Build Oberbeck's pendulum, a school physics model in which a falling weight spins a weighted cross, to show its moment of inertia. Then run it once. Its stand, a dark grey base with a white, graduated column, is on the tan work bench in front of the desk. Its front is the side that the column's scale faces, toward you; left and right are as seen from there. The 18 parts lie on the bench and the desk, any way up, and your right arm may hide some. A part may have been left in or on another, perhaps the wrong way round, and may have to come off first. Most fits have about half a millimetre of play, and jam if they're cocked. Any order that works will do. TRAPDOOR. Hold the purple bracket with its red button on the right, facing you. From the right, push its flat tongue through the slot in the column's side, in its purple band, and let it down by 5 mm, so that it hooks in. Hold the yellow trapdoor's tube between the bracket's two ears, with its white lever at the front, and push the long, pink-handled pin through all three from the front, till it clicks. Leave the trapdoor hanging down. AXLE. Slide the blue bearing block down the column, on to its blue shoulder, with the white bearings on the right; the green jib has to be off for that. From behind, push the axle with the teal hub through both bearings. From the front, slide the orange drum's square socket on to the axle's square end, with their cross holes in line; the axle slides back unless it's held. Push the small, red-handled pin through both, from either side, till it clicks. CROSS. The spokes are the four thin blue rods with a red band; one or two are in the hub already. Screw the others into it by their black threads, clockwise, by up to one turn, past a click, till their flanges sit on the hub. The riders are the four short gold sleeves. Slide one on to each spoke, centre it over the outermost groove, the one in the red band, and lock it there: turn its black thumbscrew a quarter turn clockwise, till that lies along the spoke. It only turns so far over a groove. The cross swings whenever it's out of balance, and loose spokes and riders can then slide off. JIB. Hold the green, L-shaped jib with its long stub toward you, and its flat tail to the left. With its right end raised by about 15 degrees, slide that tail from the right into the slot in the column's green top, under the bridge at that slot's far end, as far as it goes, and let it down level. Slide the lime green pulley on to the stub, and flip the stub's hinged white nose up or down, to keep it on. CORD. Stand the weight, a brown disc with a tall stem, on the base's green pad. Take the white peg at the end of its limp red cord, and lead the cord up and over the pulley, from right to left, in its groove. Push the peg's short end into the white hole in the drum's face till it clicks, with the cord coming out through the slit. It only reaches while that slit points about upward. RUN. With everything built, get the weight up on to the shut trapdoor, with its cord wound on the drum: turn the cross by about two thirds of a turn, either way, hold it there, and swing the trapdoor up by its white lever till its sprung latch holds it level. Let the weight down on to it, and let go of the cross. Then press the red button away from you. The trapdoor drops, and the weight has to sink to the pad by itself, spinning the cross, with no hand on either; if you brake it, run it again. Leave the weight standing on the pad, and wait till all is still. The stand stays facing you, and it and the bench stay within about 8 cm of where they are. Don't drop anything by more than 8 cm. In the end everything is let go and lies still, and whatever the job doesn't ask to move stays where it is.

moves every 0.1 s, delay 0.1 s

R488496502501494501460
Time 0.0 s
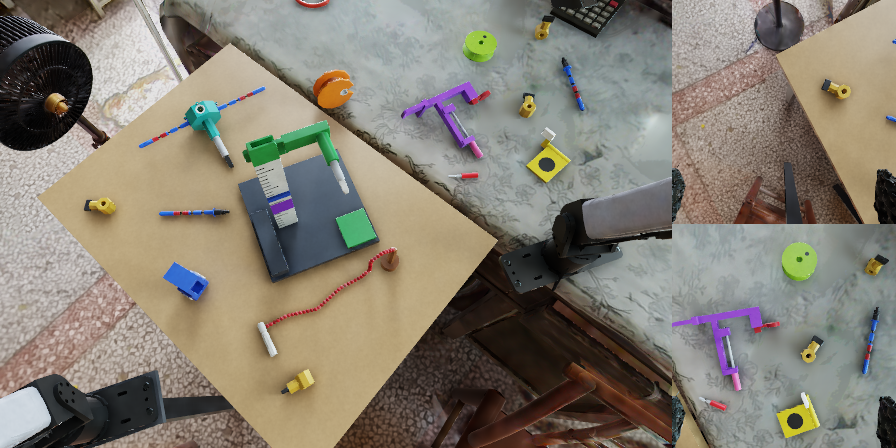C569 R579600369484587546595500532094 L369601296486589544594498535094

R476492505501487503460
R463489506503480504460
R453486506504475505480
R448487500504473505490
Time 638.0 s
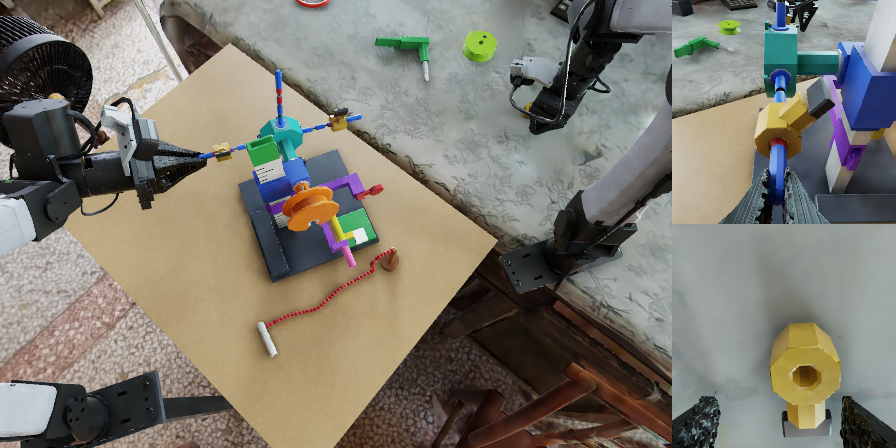C569 R597672368493600500559504581060 L449633325590529532535496406008

R500486508518500516500 L501497502
R497486512520498517500 L501497502
R497486515521497517500 L501497502
R497486515522497518500 L501497502
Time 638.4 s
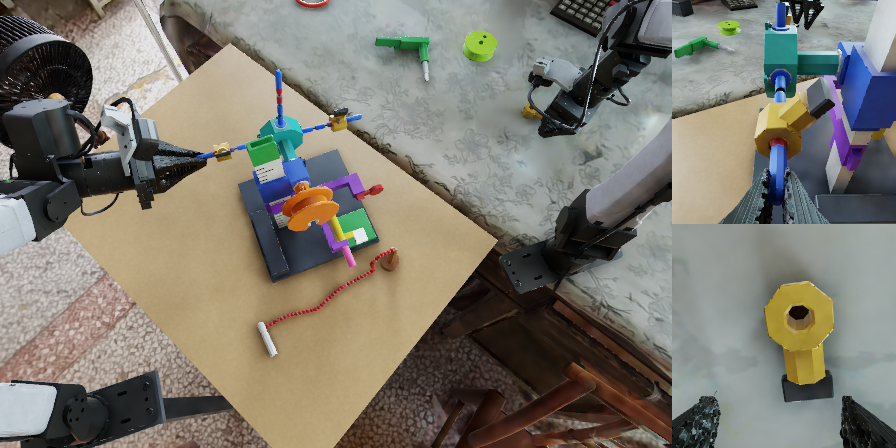C569 R599671366478597509561507579060 L449632325590529532535497406008

R497485515523496518500 L501498502
R497484515523496517500
R497482516524496517500
R497482515524496517500
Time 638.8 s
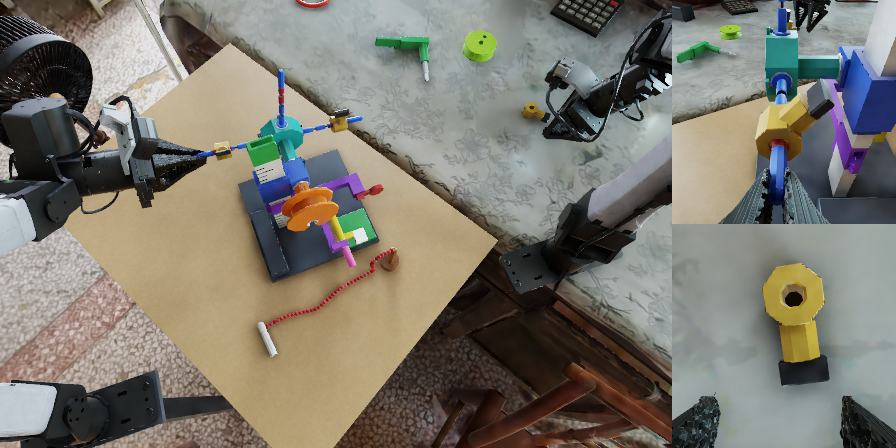C569 R600670366461590521561508579060 L449632325590528533534498406008

R497482514524497517500
R497483513524497517500
R497484512523497517500
R496487511518496512500
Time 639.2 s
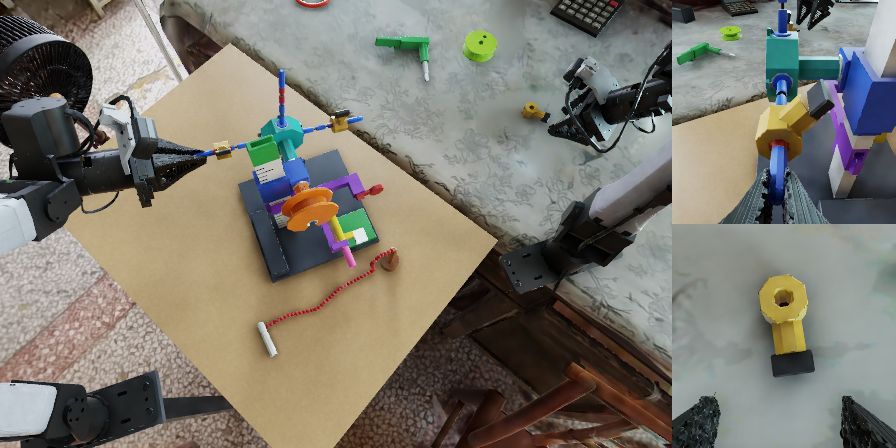C569 R601668366450580533561505579060 L449632326591527533534498406008

R494490510514496508500
R493491510510497504500
R494493508508498503500
R496494508507499502500
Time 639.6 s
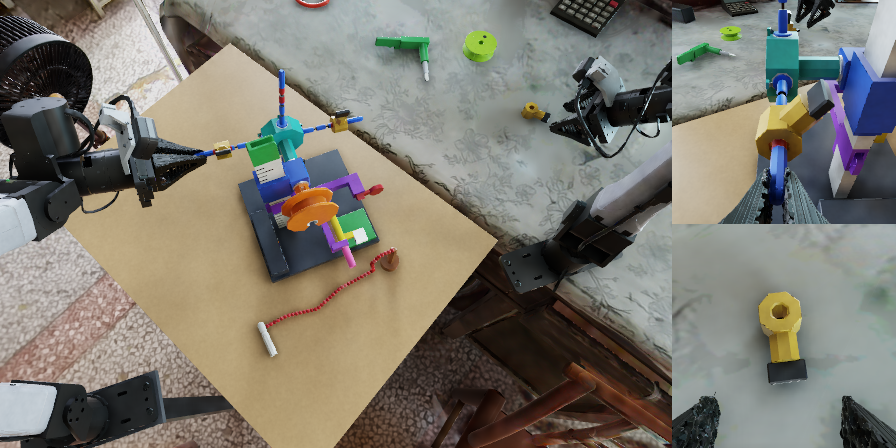C569 R601666367444573539559503580060 L449632326591527533534498406008

R496495507507499502500
R498495507505499501500
R499496505504499501500
R500497503
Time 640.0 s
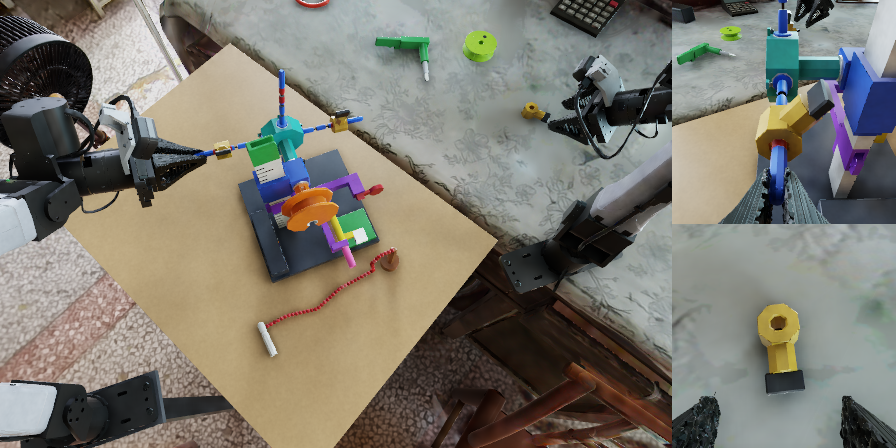C569 R600666368442570541559501581060 L449632326591527533534498406008

R501498502
hold
hold
hold
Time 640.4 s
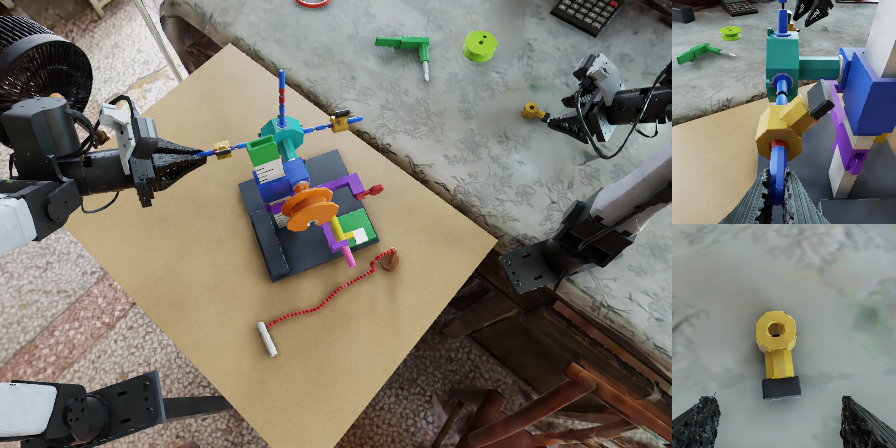C569 R600665369441569542558500581060 L449632326591527533534498406008

R501501501500496499484
R501503501500492499484
R501505501500488499491
R501505499499487499500
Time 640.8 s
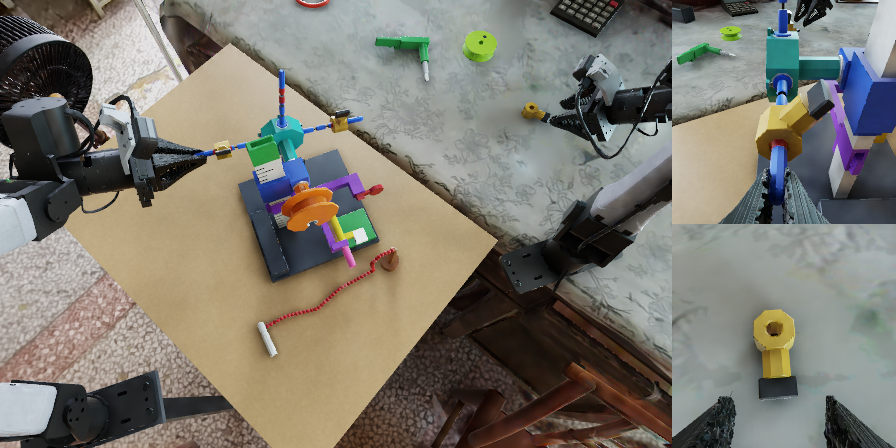C569 R601666370440569540554497584045 L449632326591527533534498406008

R497507500498492500500
R495508501497497500500
R493509503496500501500
R494508503497501500500
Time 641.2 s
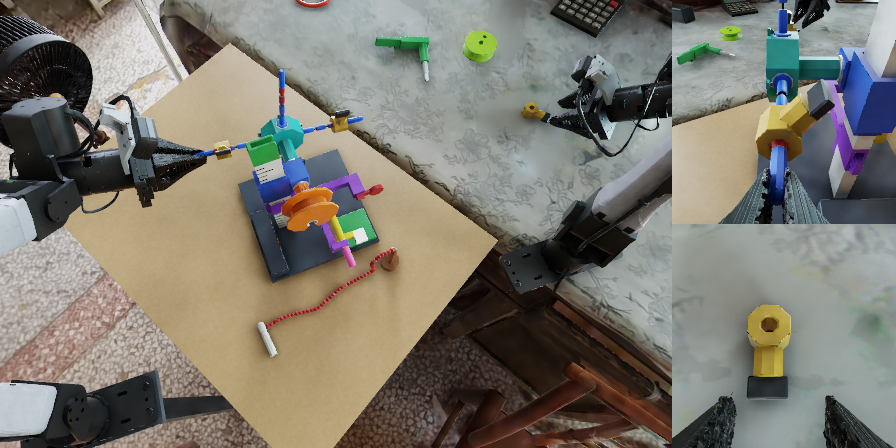C569 R600668371438569537548496588045 L449632326591527533534498406008

R494510502496501501500
R493510499496501501500
R491512497495501502500
R491511496495501502500
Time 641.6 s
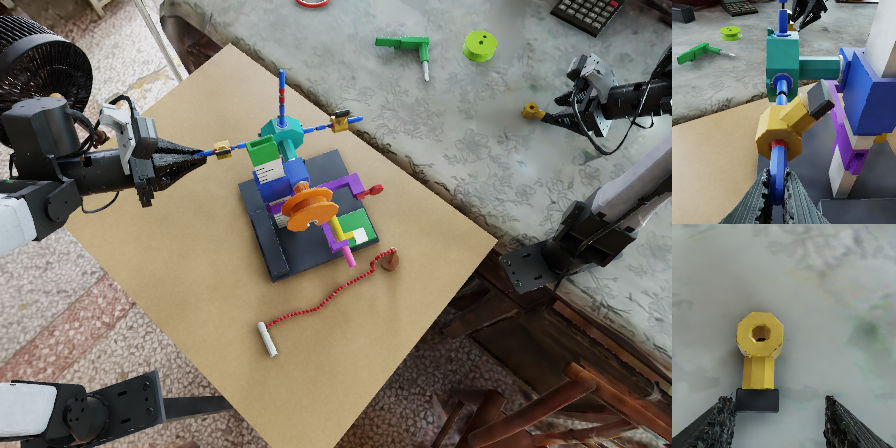C569 R599669372438569538548495588045 L449632326591527533534498406008

R492510496494501502500
R492510496494501502500
R493509496495501502500
R494509495495502502500
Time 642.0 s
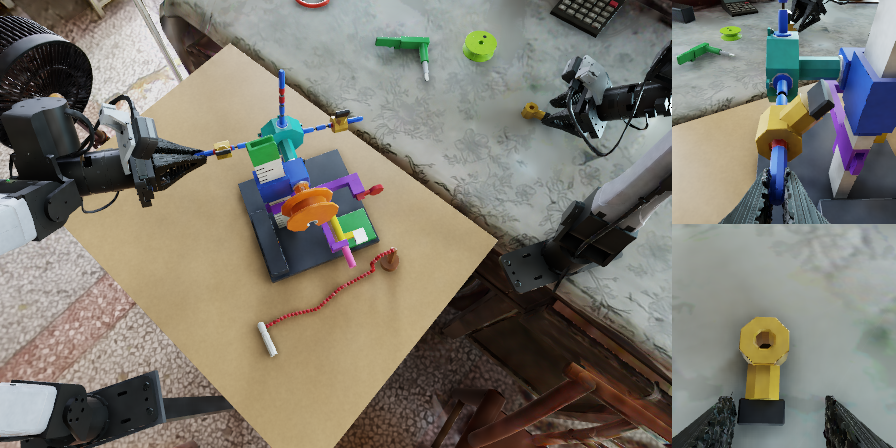C569 R598670373438569537547496588045 L449632326591527533534498406008

R495508495495502502500
R495507495495502502500
R496506496495501502500
R495506495495501502500
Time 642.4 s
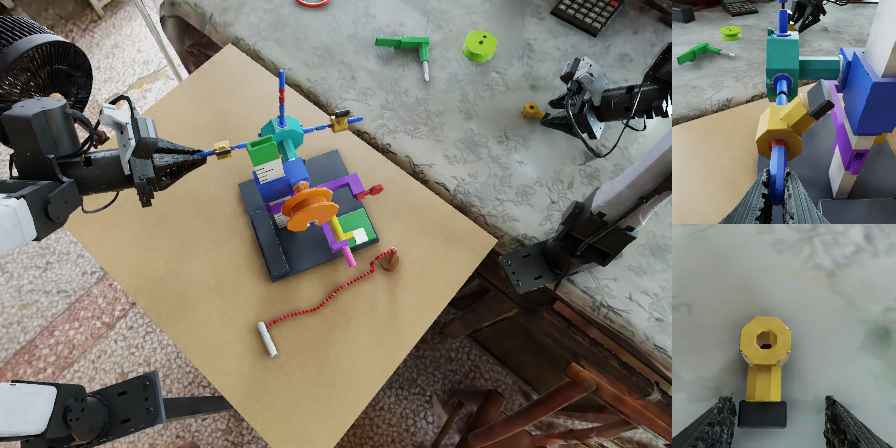C569 R598671373438569537548496588045 L449632326591527533534498406008

R496505495496501501500
R497503496497501501500
R499501498
hold
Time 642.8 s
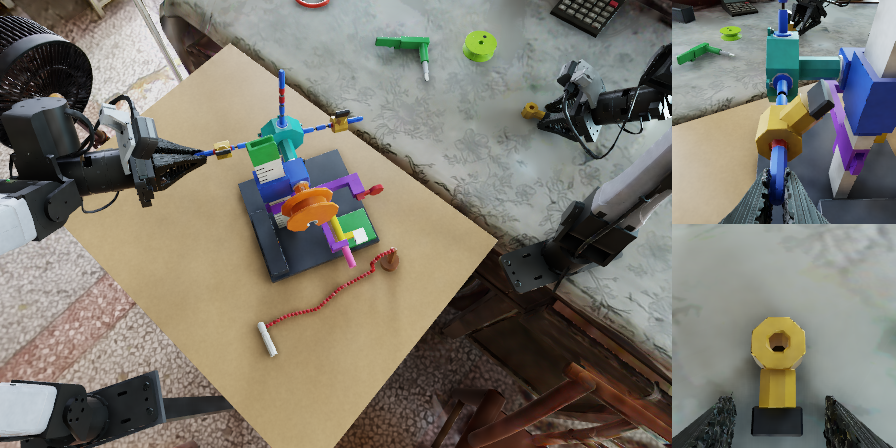C569 R597672371437569535549500587045 L449632326591527533534498406008

R501500500500500499491
R501500500500500499491
R501500500500500499482
R501500500500500499482
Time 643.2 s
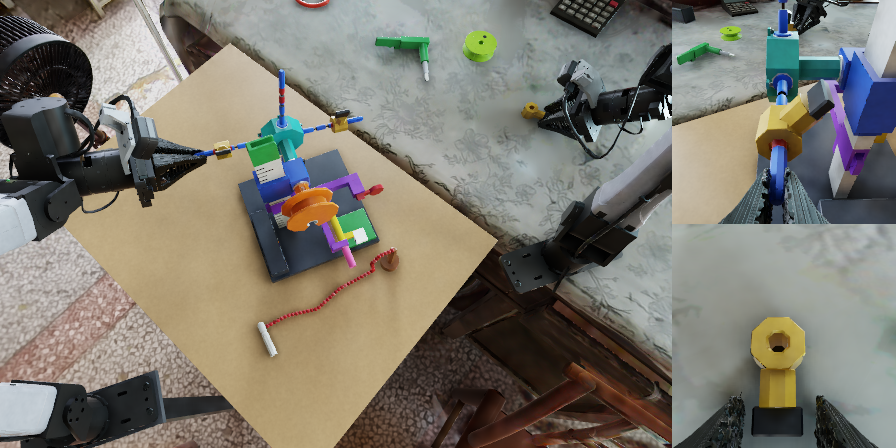C569 R597672371437569535549501587030 L449632326591527533534498406008

R501500500500500499482
R501500500500499499485
R501500500500499499486
R501500500500500499491
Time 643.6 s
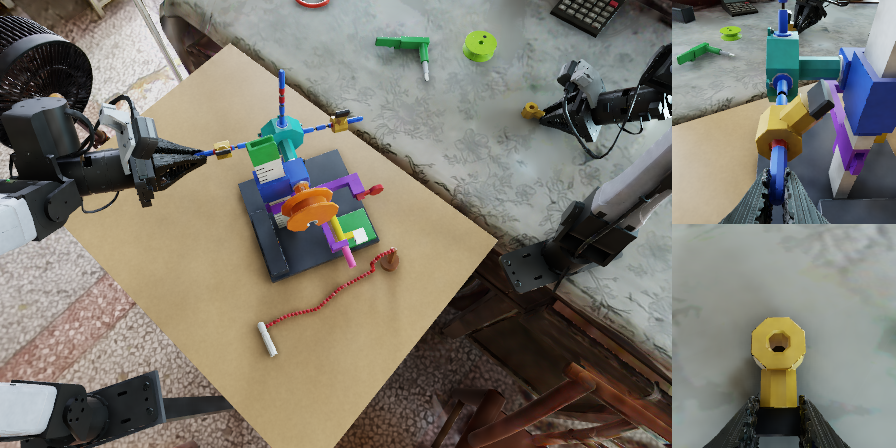C569 R597672371437569535549501587020 L449632326591527533534498406008

R501500500500500499491
R501500500500500499491
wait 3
R501491501
R502482502
R502474499498500499490
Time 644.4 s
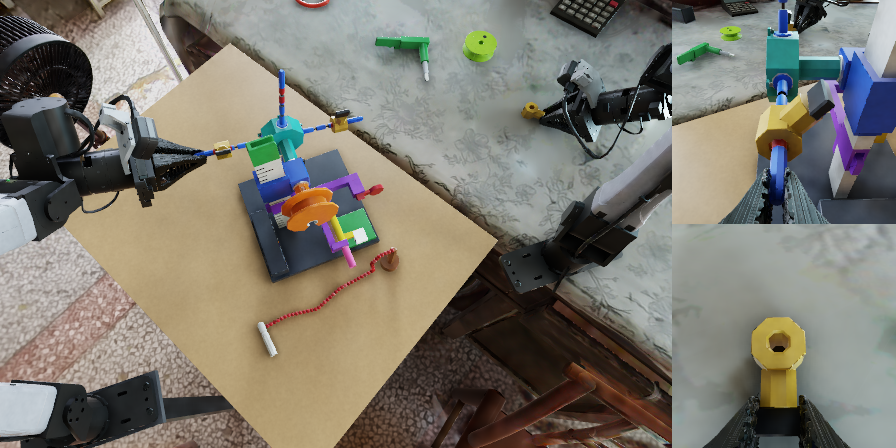C569 R597672371437570534549501587020 L449632326591527533534498406008

R502468497497500499490
R498455500496501500490
R493446502494502500490
R480442512492501497490
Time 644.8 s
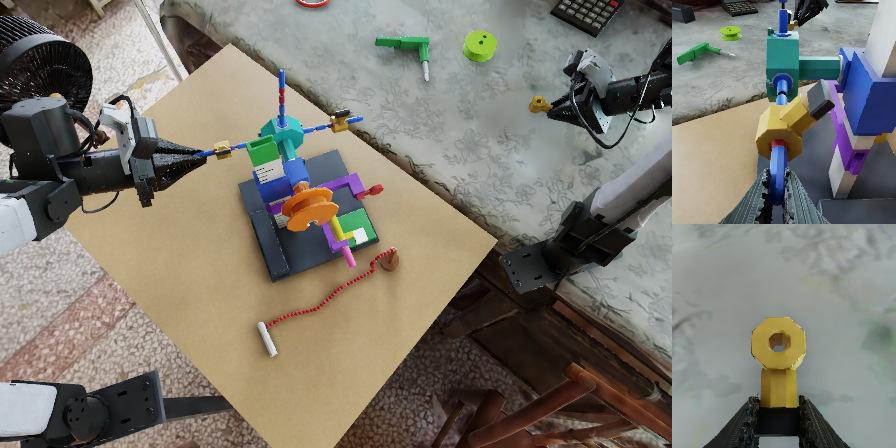C569 R598663372440574532548501587020 L449632326591527533534498406008

R469442520490501495490
R456448522489502493490
R453454520489504493490
R457461514492506494490
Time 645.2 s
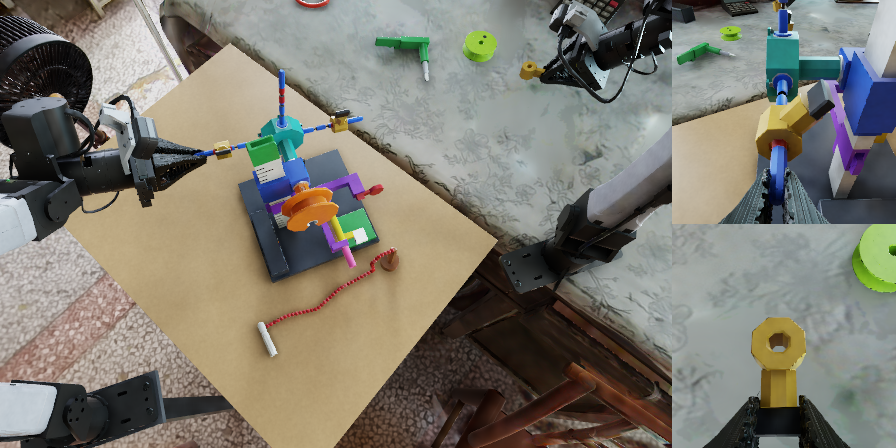C569 R584647380446581523543503590020 L449632326591527533534498406008

R464465511495507494490
R469467510497507495490
R481473508499507497490
R479471509502506498490
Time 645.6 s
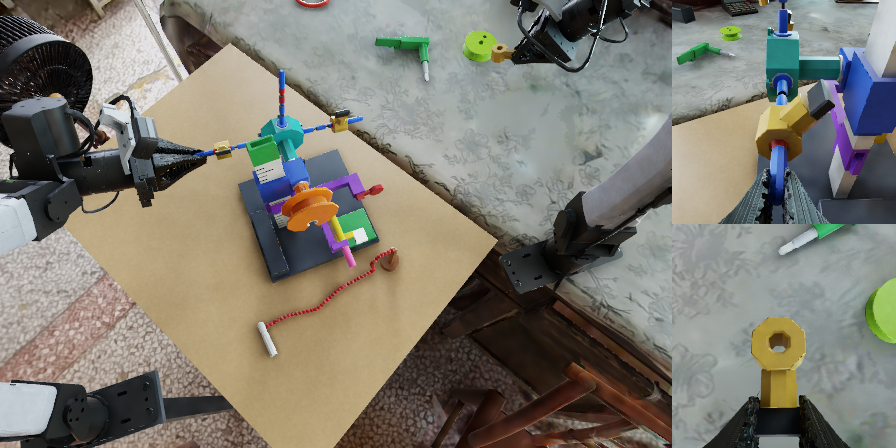C569 R573641382452585519544505590020 L449632326591527533534498406008

R475471507502506498490
R465466509504504497490
R474468509505504499490
R476469508505505500490
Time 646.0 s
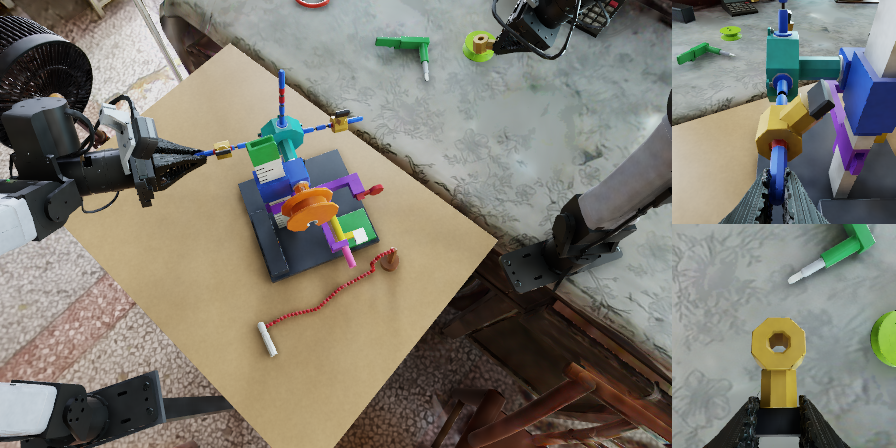C569 R561636383456588519545503589020 L449632326591527533534498406008

R475470506505506500490
R466465506506505500490
R460462504507505501490
R462462504507506502490
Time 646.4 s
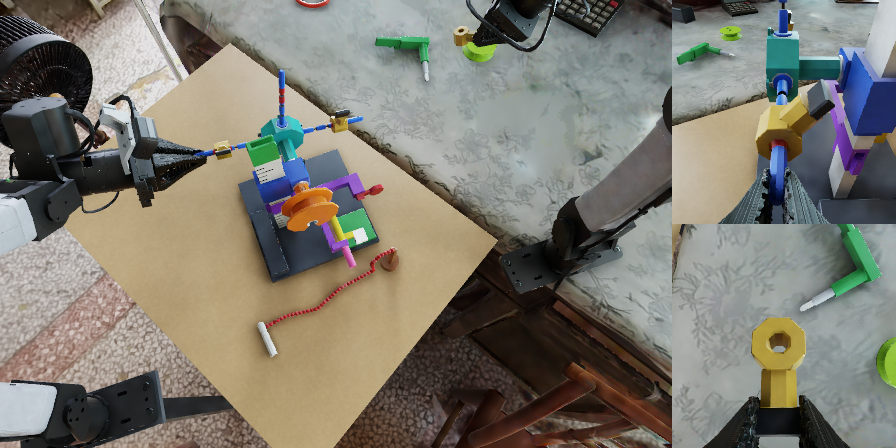C569 R551631383458589520546502589020 L449632326591527533534498406008

R464464503507507502490
R465464501507507503490
R464463499507507503490
R464463498507507504490
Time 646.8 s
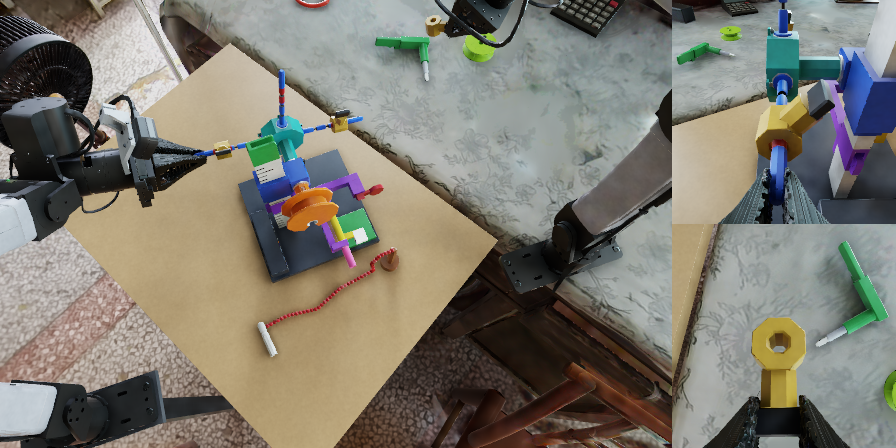C569 R539624380459588523547499588020 L449632326591527533534498406008

R477469502507506504490
R470465500508507507490
R462458496509508508490
R447446488511507512490
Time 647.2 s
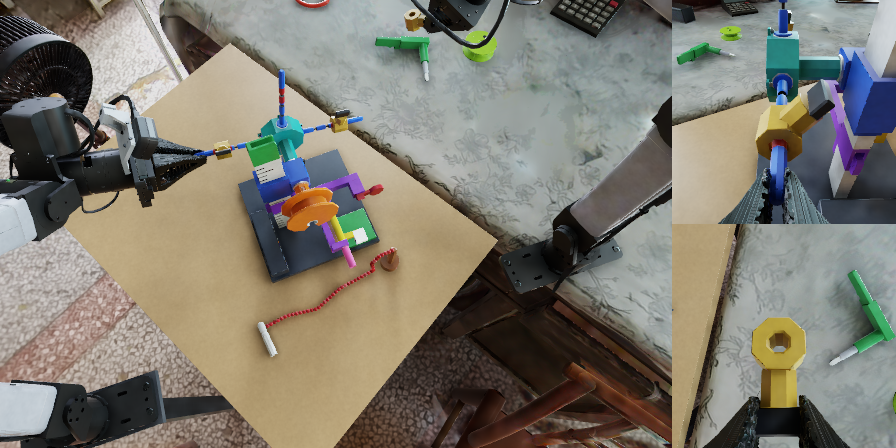C569 R529618376459587527550497586020 L449632326591527533534498406008

R443441483512507515490
R455448485510508515490
R464453488509509515490
R468452491509510515490
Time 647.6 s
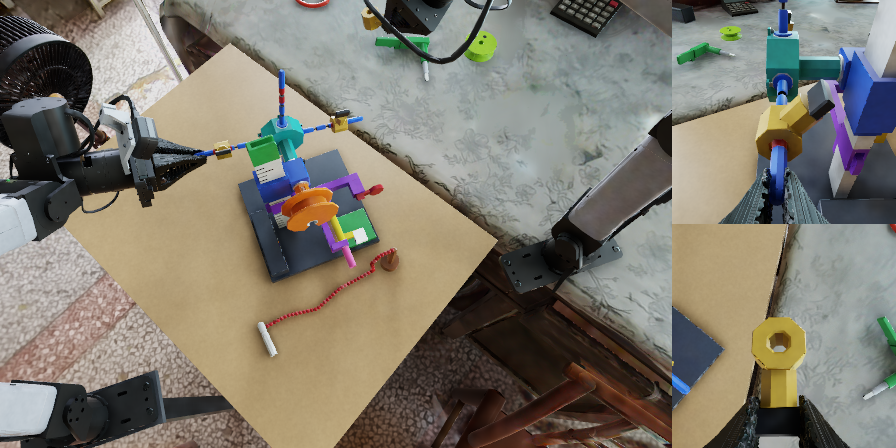C569 R513609366453583530550497586020 L449632326591527533534498406008

R477455499509509514490
R476453496509508516490
R475454493508507517490
R469450486508506518490
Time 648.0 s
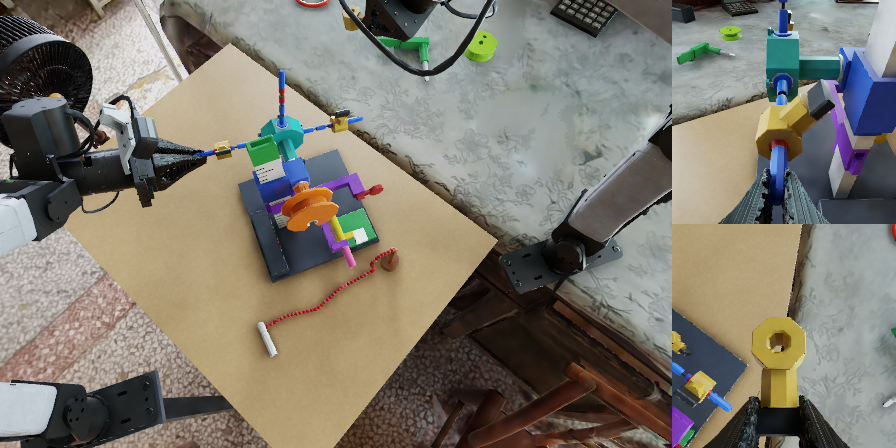C569 R507605361451581533554499584020 L449632326591527533534498406008

R474451492509505518490
R475451492508506519490
R475456488507507519490
R472456482506507519490
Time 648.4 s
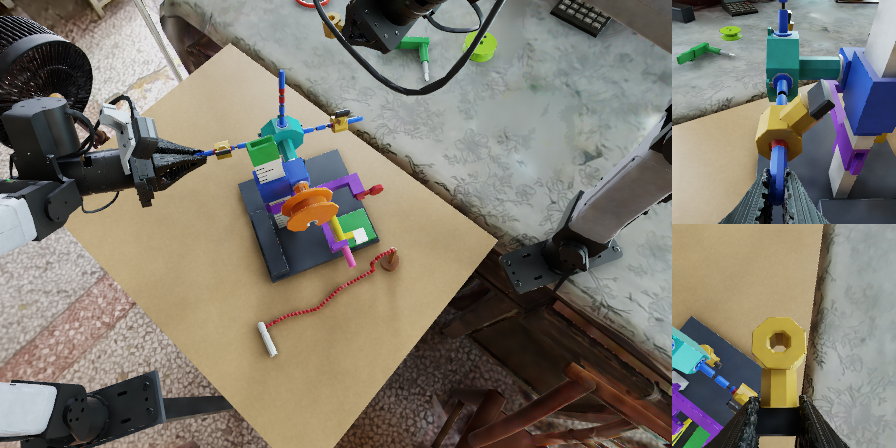C569 R500602352447578533556502583020 L449632326591527533534498406008

R470454477506505521490
R472453477505505523490
R474452479505505523490
R478456485504504522490
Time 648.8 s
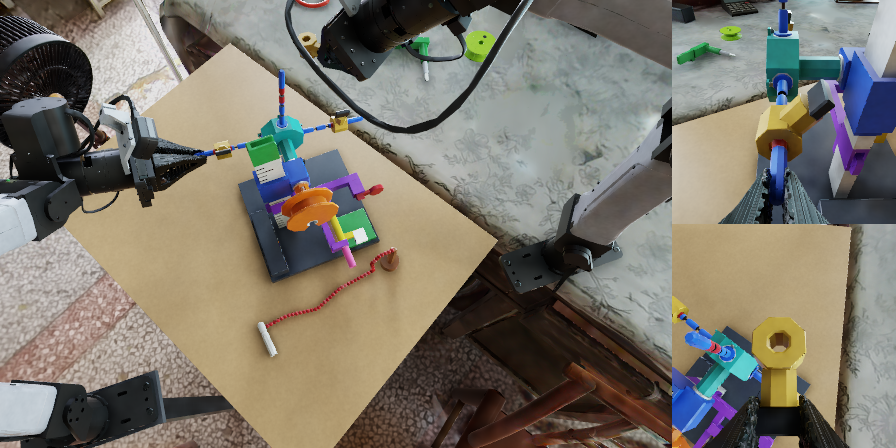C569 R492598340440573533554507584020 L449632326591527533534498406008

R483469492504504518490
R487479497504504516490
R488484498504503514490
R488482498504502514490
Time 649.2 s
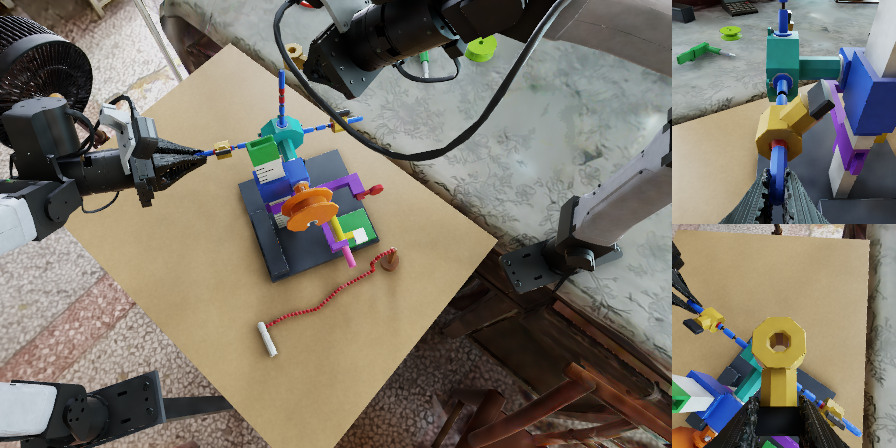C569 R489600335438572532554510583020 L449632326591527533534498406008

R488475502504502514490
R490473504505503514490
R491474506505503514490
R491478505505502513490
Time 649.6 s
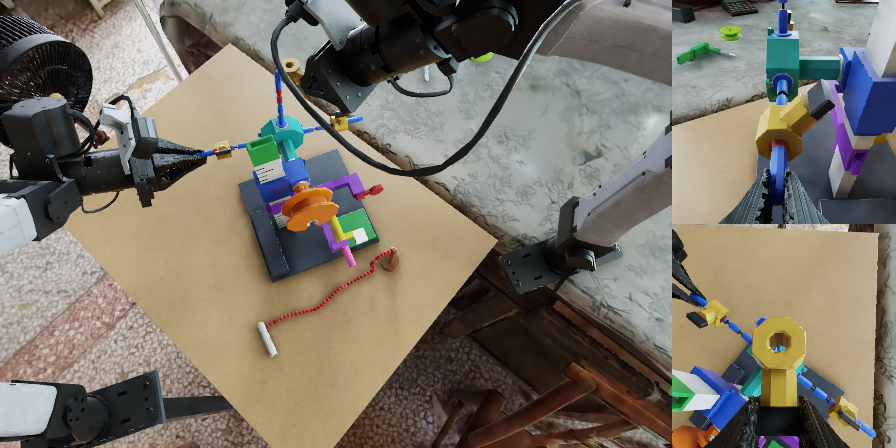C569 R488601334437571532554511583020 L449632326591527533534498406008

R491479505504502512490
R491479505504502512490
R491477505504502512490
R491476506505502512490
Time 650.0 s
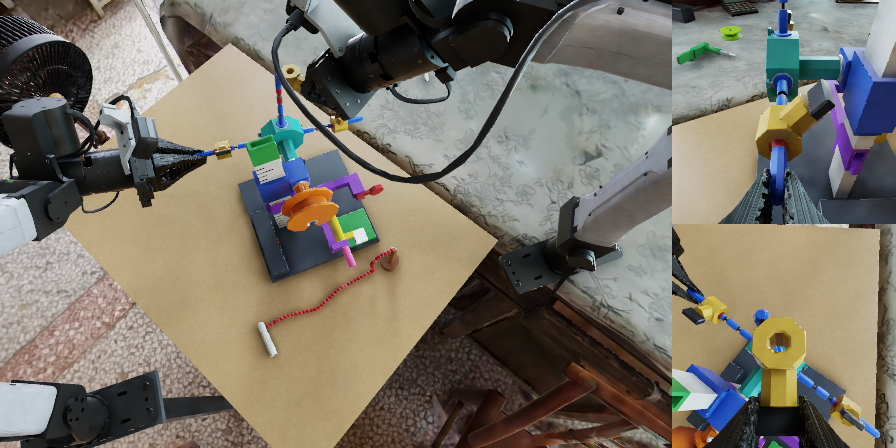C569 R488604334438572531554511583020 L449632326591527533534498406008

R491473506505502513490
R491472506505502513490
R491471506505502513490
R491470506505502513490
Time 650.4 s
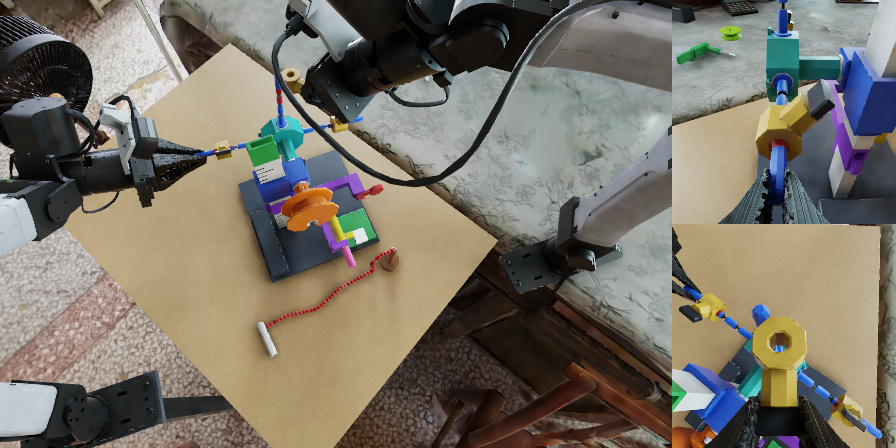C569 R488604334437571532554511583020 L449632326591527533534498406008

R491472505504502512490
R492478504503501510490
R492485503502500507490
R494491502501500504490
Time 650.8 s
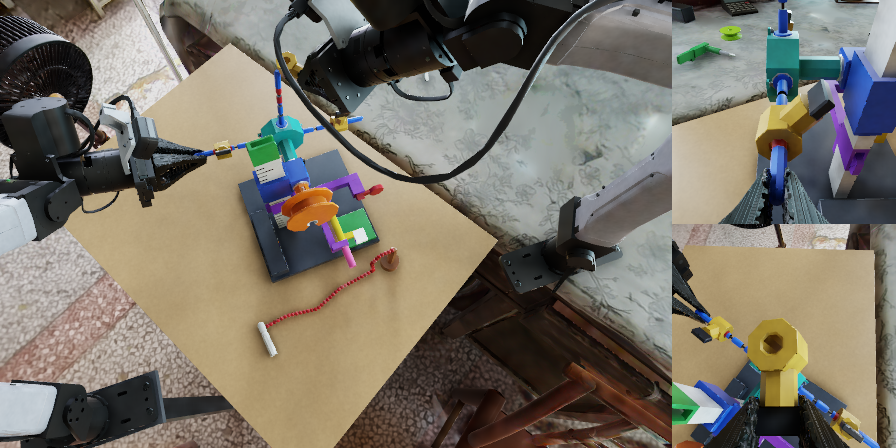C569 R487598335432564535554513583020 L449632326591527533534498406008

R496496502
R498499501
hold
hold
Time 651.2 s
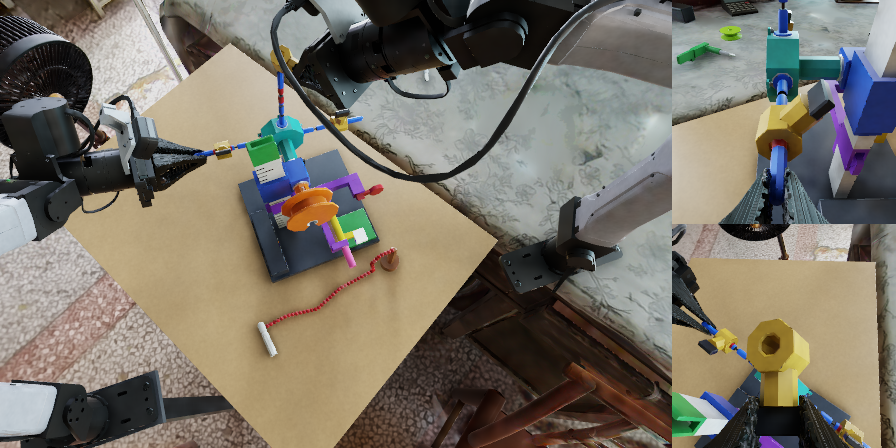C569 R486597335431563535554513583020 L449632326591527533534498406008

hold
R498502499
R497503498501500499490
R495506497
R494507497501500498490
R495507499
R496508501
R496508501
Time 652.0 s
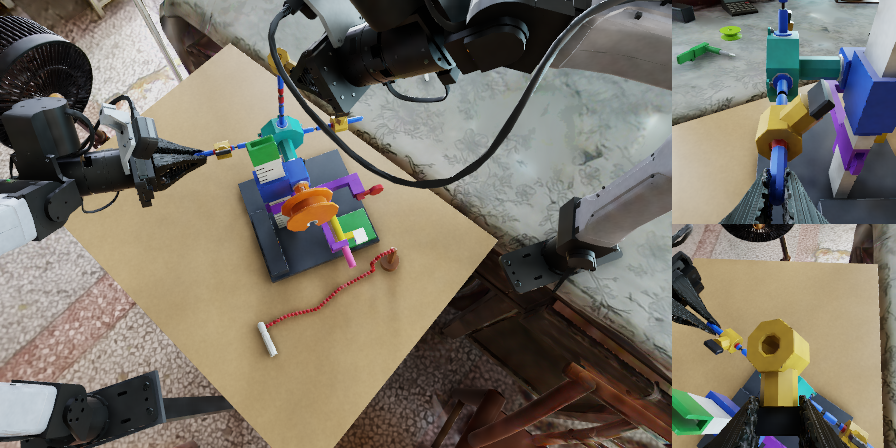C569 R485597333430562535554513583020 L449632326591527533534498406008

R496508501
R496508501
R496508501
R496507501
R498504501
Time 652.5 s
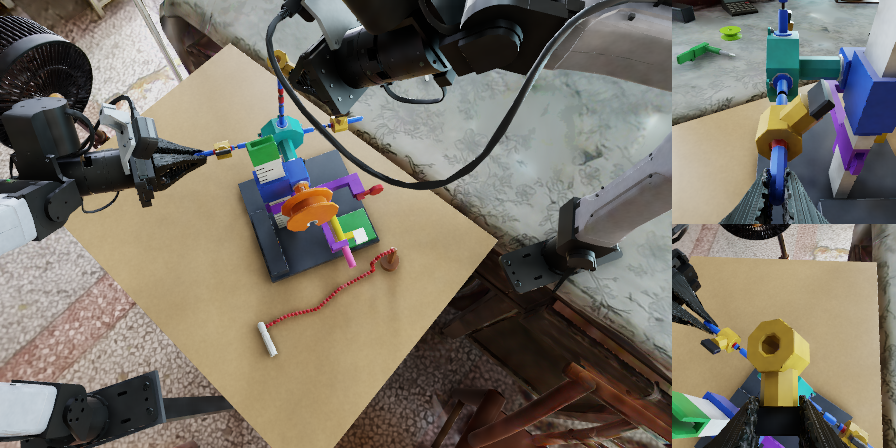C569 R485598334431563536554512583020 L449632326591527533534498406008

hold
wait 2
R500500500
R500502500
hold
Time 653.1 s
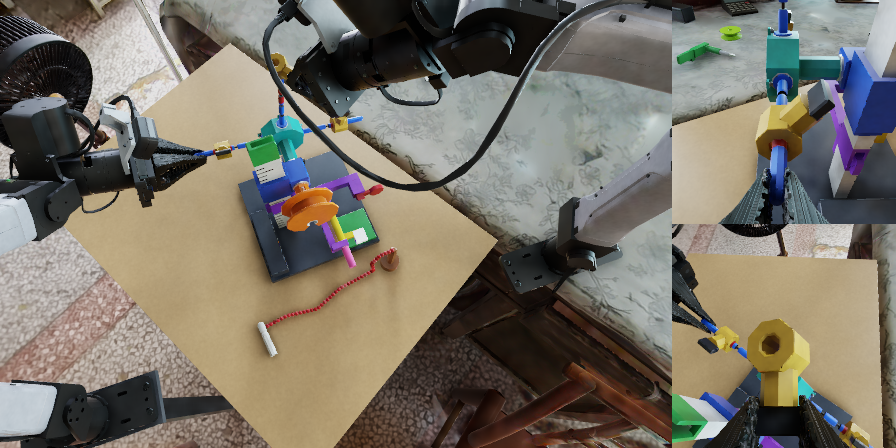C569 R484599334431563536554512583020 L449632326591527533534498406008

R501503499
R501503499
R502504499
R502504499
R502504499
R502504499
R502504499
R502504499
R502504499
R502503500
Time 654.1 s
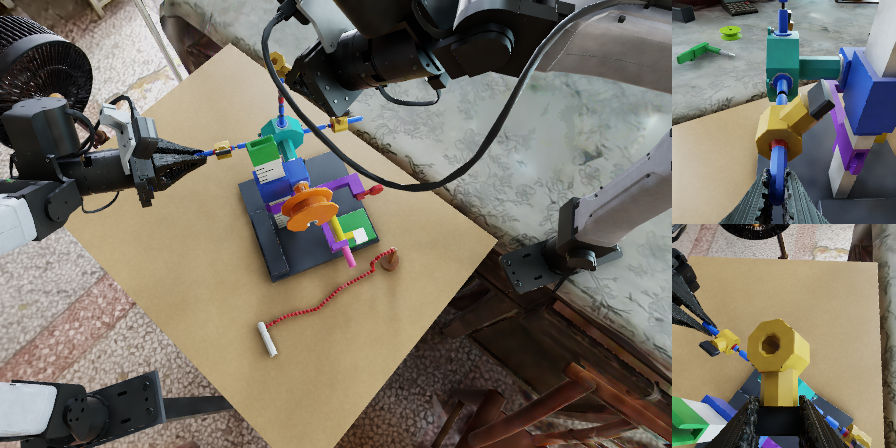C569 R484599334431563536554512583020 L449632326591527533534498406008

hold
hold
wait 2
R502500501501500501490
R503500503
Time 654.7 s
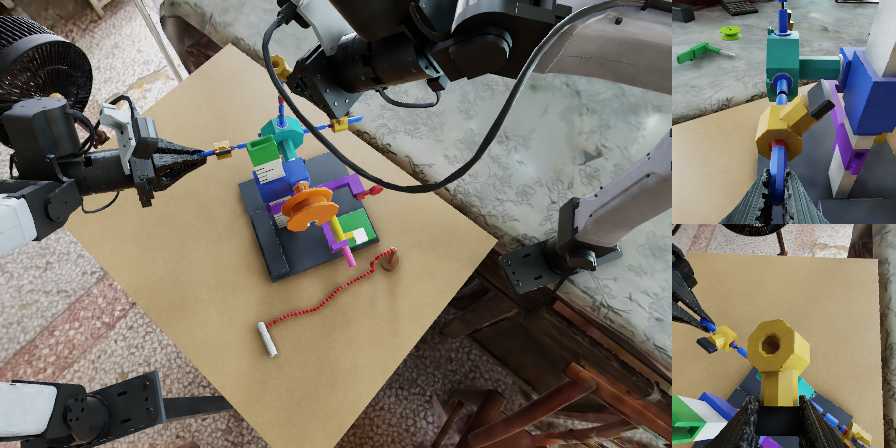C569 R484600334432564536554512583020 L449632326591527532534498406008

R504500503
R505500504
R505500504
R504500503
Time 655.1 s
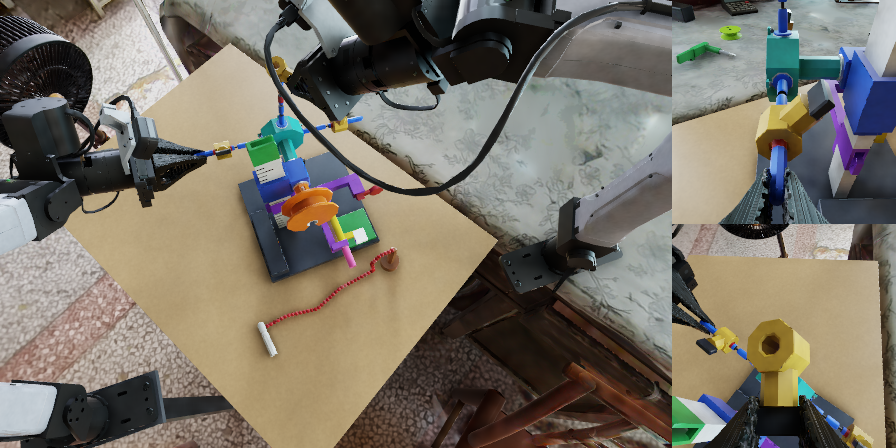C569 R484601334431563536554512583020 L449632326591527532534498406008

R504500501
R504500501
R504500502
R504500501
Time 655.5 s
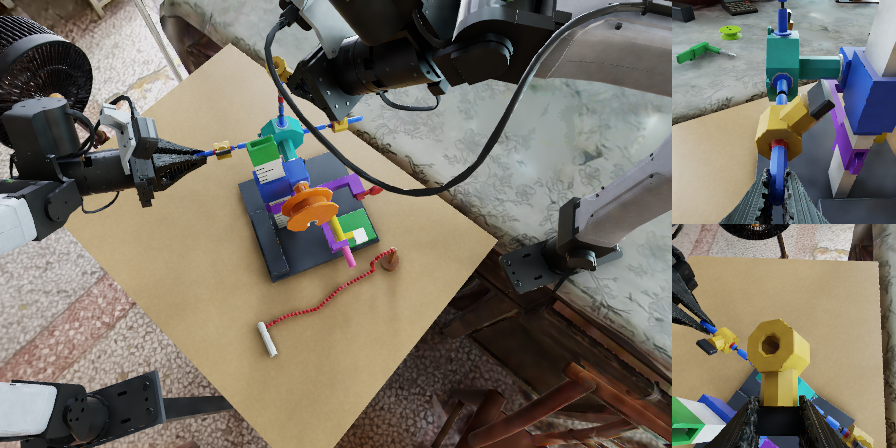C569 R484601334431562536554512583020 L449632326591527532534498406008

R503500501
R503500501
hold
hold
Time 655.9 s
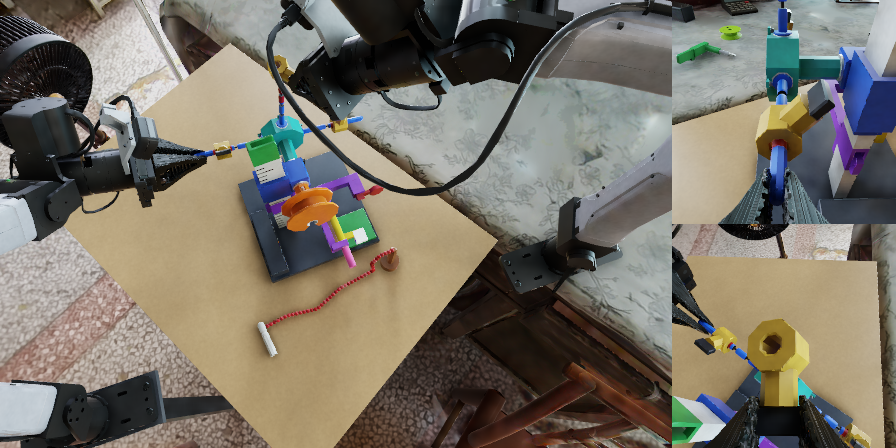C569 R485601334431562536554512583020 L449632326591527532534498406008

hold
hold
hold
hold
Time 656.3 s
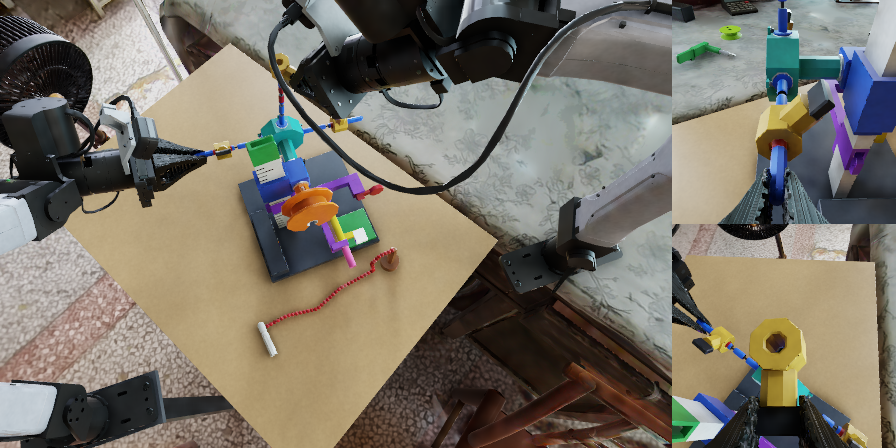C569 R485601334431563536554511583020 L449632326591527532534498406008

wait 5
R499501499
R499503499499500499490
R499504499
R499505499
R499507499
R498509499
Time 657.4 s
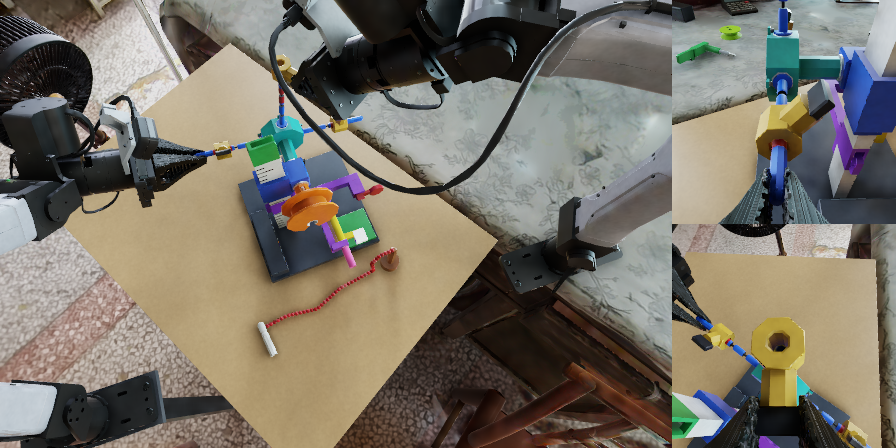C569 R485601334431563536554511583020 L449632326591527532534498406008

R498511499
R497509499
R496510500
R497509500
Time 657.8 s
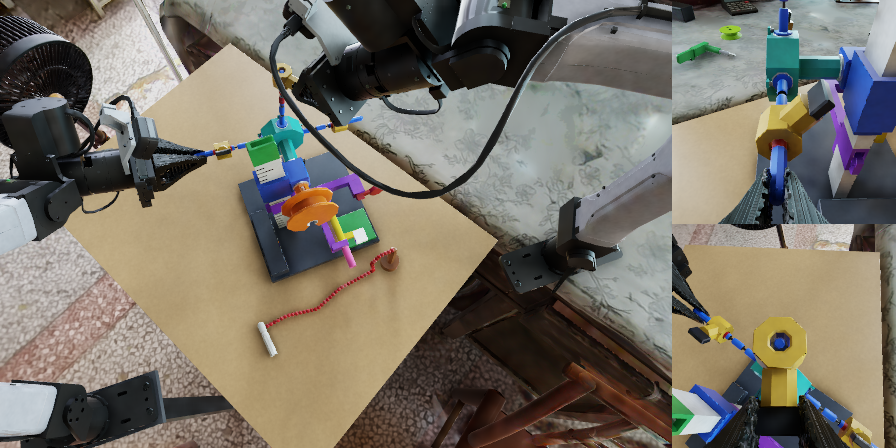C569 R485604334432564535554511584020 L449632326591527532534498406008

R497508500
R497509499
R497509499
R497508499
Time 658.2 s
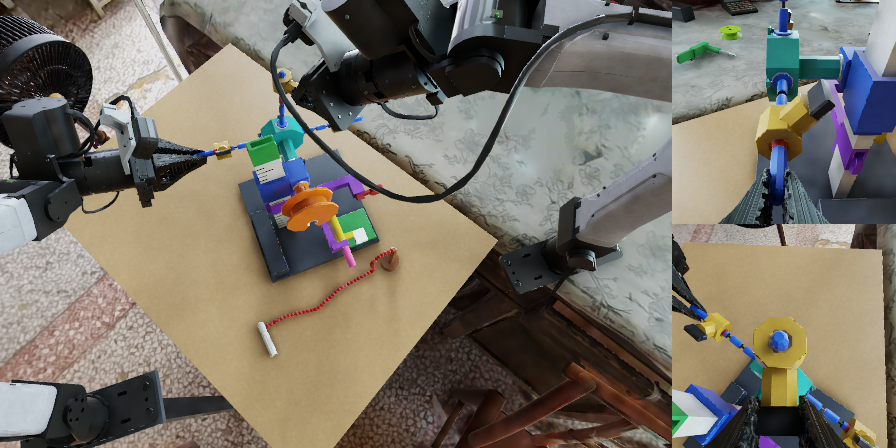C569 R485607334432564535553512584020 L449632326591527532534498406008

R497508499
R497508499
R498508500
R498507500
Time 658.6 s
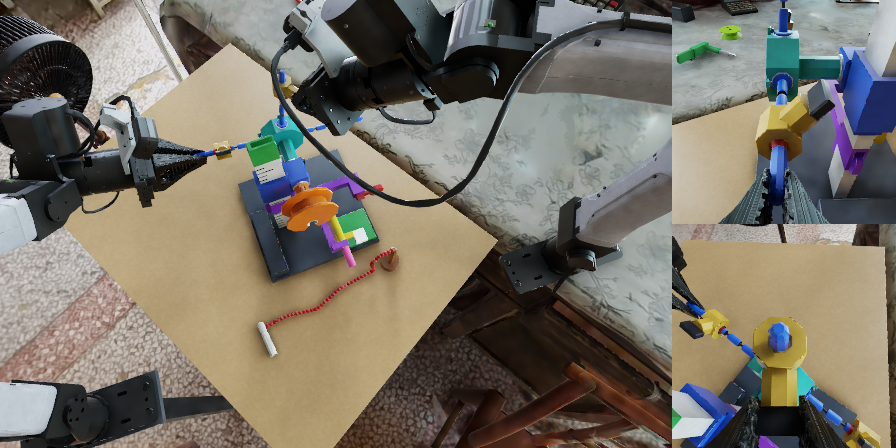C569 R485609334432564534553512584020 L449632326591527532534498406008

R498506500
R498505500
R499503501
R499502501
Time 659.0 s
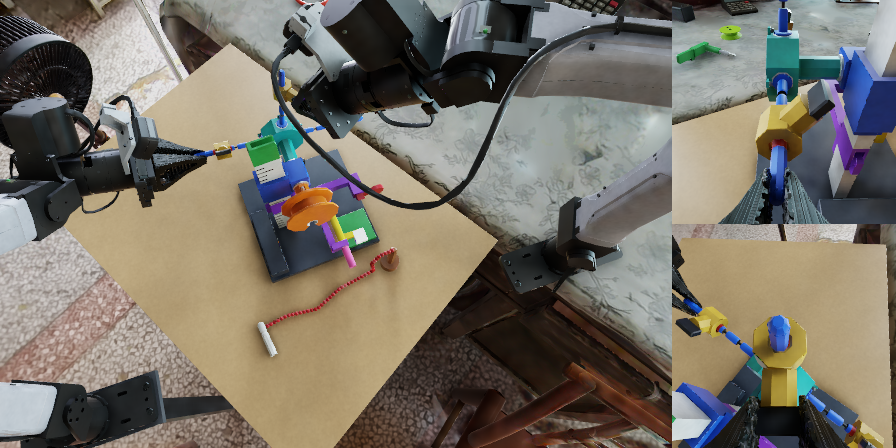C569 R484610334432564534553512584020 L449632326591527532534498406008

R499502500
R499502500
hold
hold
hold
